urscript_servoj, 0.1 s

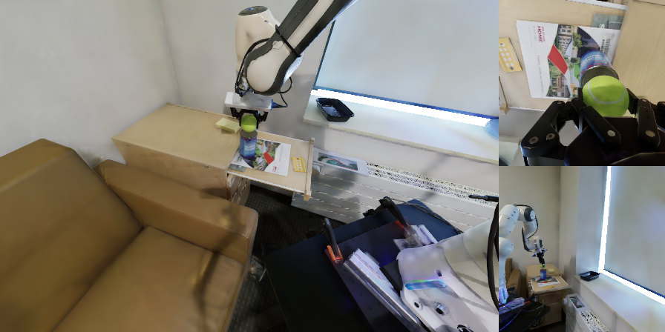R joints 8 32 12 -112 -28 148 69, 617 200 122, 17 -10 -98, 50 87 0, 65. Camera 62 420 482, 66 -28 -70, -33 -94 6
servoj([0.1425, 0.5503, 0.2054, -1.9507, -0.4817, 2.5764, 1.1982])
rq_move(71)

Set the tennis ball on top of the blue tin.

servoj([0.1517, 0.5730, 0.1877, -1.9440, -0.5057, 2.6034, 1.2083])
rq_move(183)
